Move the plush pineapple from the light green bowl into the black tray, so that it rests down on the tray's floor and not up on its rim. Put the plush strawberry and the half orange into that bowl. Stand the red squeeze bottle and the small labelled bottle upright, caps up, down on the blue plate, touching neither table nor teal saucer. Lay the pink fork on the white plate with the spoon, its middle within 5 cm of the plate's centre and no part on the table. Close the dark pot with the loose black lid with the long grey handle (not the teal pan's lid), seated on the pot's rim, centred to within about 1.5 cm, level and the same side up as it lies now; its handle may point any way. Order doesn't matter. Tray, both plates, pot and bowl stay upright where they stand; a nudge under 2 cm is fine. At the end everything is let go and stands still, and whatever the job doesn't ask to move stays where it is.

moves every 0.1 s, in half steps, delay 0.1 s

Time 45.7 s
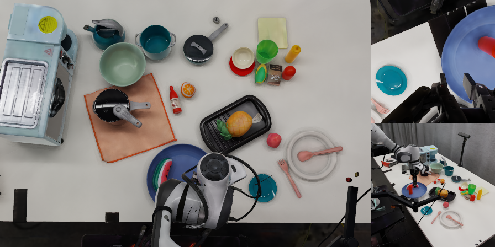C578 R518812263506599490407509536032e483684173

R577520506491480501500
R552514507494486502500
R541514509496486500500
R551516506493480500500
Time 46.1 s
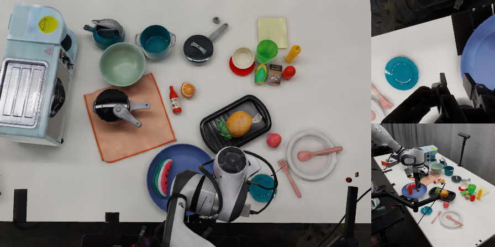C578 R529814264507599486403510524032e484685182

R575522507490478499500
R552516507494488502500
R541512509497488502500
R554514506494480502500
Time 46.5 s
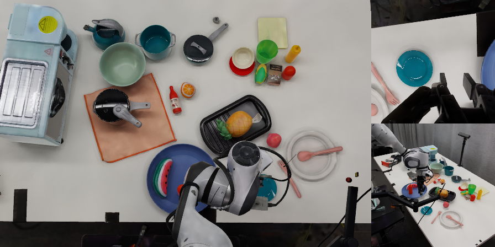C578 R540818264509598482401511511032e486686192

R577522506488478500500
R550518508493486500500
R541514509495488503500
R553514504493482504500
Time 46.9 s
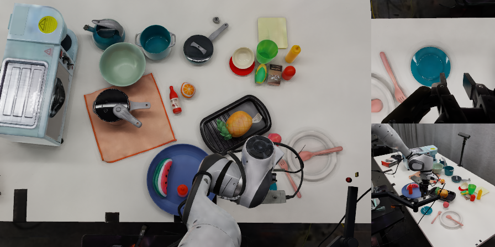C578 R552821265511597477401511498032e487689201

R577522506490480504500
R549520509494488502500
R540514510494486502500
R552514507492480503500
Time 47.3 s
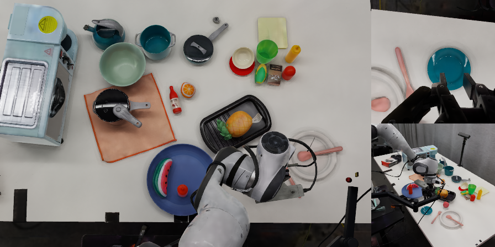C578 R563824266513596474401509486032e490694210

R577522506488480503500
R549520507493488504500
R540516510493488504500
R549514507492482505500
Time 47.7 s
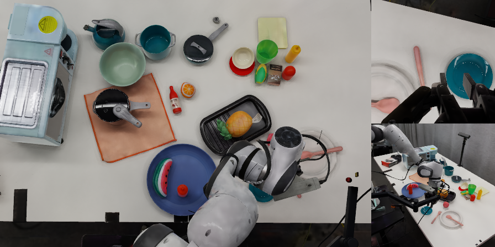C578 R575826266515594470404507474032e494699218

R567522505490482504500
R549522507493488504500
R526520507495490503500
R521520503497492502500
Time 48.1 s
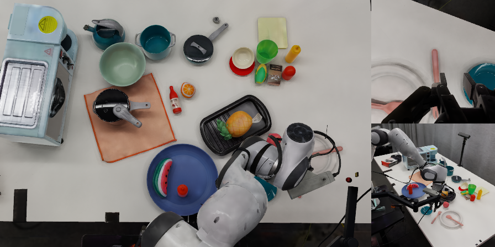C578 R585829267516593466407503463032e498704223

R524526501497494502500
R522524500499494503500
R515518505499496503500
R509516504
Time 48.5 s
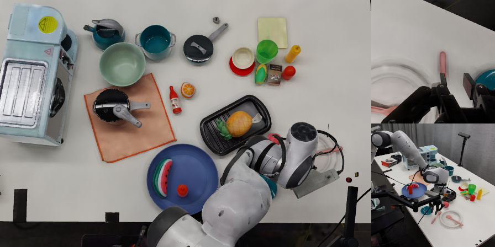C578 R589833266517592465409501459032e501708226

R509516504498496501500
R511516502
R511516502499496503500
R510514501
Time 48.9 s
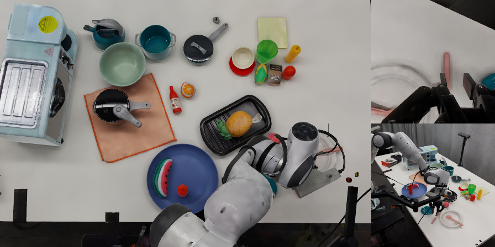C578 R591835266518592464410501457032e502709227

R504510502
R499506503
R498506504
R499506503
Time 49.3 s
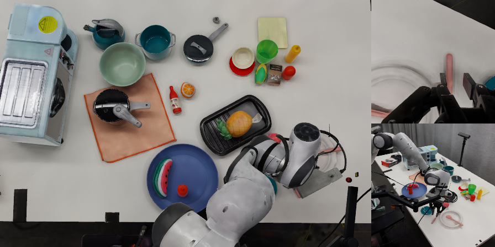C578 R592836266517592464410500457032e503710227

R501504502
hold
hold
hold
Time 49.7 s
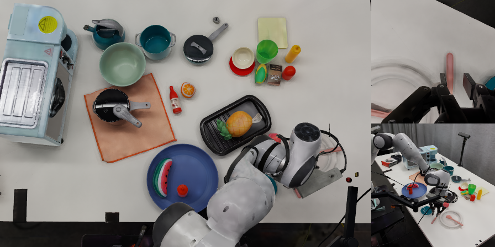C578 R592836267517592464410500457032e503711228

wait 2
R501506497
R501512497
R502516496
R502516496
R502510496
R502510496
